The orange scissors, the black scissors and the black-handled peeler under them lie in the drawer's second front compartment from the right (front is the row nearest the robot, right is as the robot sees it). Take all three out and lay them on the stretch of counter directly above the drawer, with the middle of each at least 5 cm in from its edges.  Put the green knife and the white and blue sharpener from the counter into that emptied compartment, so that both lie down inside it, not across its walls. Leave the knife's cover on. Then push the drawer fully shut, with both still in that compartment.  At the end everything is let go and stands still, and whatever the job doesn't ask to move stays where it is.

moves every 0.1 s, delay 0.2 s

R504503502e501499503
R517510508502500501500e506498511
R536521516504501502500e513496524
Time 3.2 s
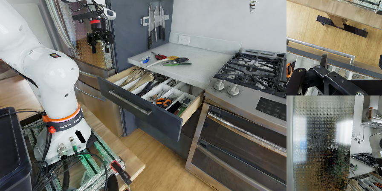C536 R445565430499594466412515544088e408466345

R561534522507502503500e524495538
R585548523508502503500e537495550
R603560519510502504500e551497557
R615570511510502503500e564502559
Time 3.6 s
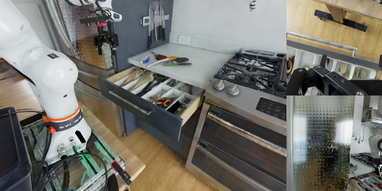C536 R454571434497596471412512547088e412465350

R621577500511502502500e575507555
R586556498507500501500e558508539
R585557490508500500500e561513533
R587558483509500498500e564517526
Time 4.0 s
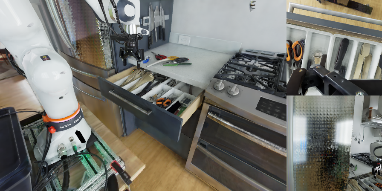C536 R487590436494598483414504551088e427465364

R595563470510501496500e570522519
R594566459509501496500e575526511
R581563457508501496500e572528505
R561553466506500497500e560526500
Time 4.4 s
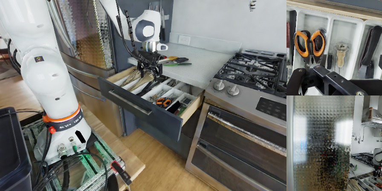C536 R512608428496600493415501553088e444469371

R540536482505499498500e542520499
R523518496503498498500e524512500
R512506504502498498500
R507499507501498499500
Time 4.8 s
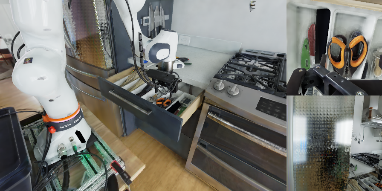C536 R529623416499600499417500556088e460475371

R506497505
R506497503
R505498501
R504499500
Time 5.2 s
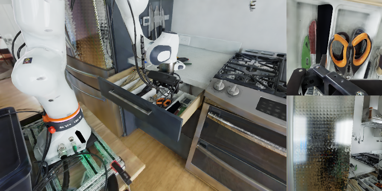C536 R530624417499600500417499555088e462476372

R502500499
hold
hold
hold
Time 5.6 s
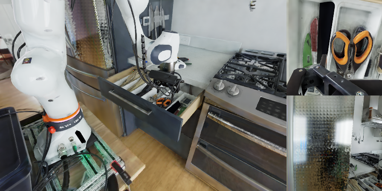C536 R532624417500600500416500555088e463476371

hold
hold
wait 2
R498508501500500500460
R496516502500500500460
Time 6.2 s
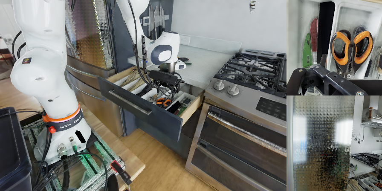C536 R532624417500600500416500554088e463477371

R497515502500500500460
R498518503500500499463
R501518504501501498473
R502518504501502498483
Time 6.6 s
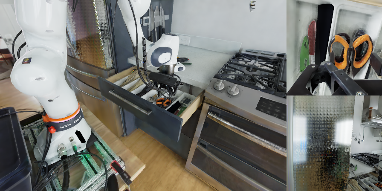C536 R530627416498600499415499553058e465478372

R502515504501502498493
R503513503501502498500
R504512503500502497500
R504511502500502497500
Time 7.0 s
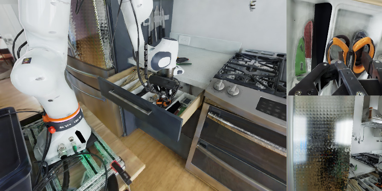C536 R529632417497600500415498552036e468480373

R504511502500502497500
R503511502501502498500
R504509502501502498500
R504506502500502497500
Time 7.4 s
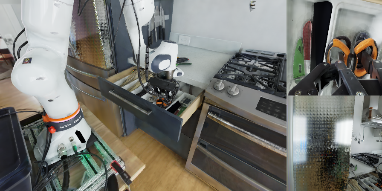C536 R530635417498600499415498552036e470482374

R504504502500502497500
R504502502500502497500
R503501502501503497500
R503501501501503497500
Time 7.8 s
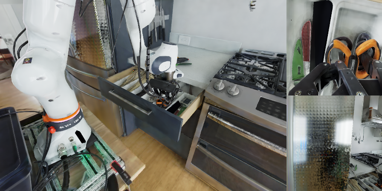C536 R530636417498600499415498552036e471483374

hold
hold
R498500499
R497500499
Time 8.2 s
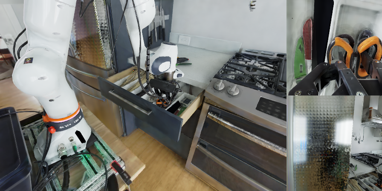C536 R531637418500600500416500554036e471483375

R498499498
R498499498
R499498499
R499498499
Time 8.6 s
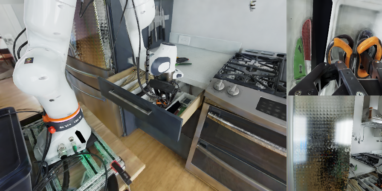C536 R531637418500600500416500554036e471483375

R500498500
R500498500
R500498500500499500463
R500498500500499500463
R500498500500500500467
